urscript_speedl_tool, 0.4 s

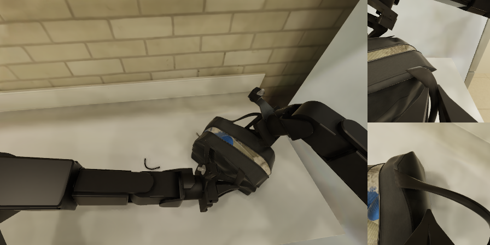R 195 402 297, -39 81 44, 74 0 67, 0. L 129 431 141, 98 16 9, 10 -2 -99, 11. Base. Camera 569, 0 78 63, 100 0 0

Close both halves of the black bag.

speedl(in_tool([-0.001, 0.000, 0.001, 0.00, 0.00, 0.00]), a=5) # right
rq_move(255) # right
speedl(in_tool([0.022, -0.006, 0.009, 0.32, -0.04, -0.10]), a=5) # left
rq_move(255) # left
set_base([0.000, 0.000, 0.002])
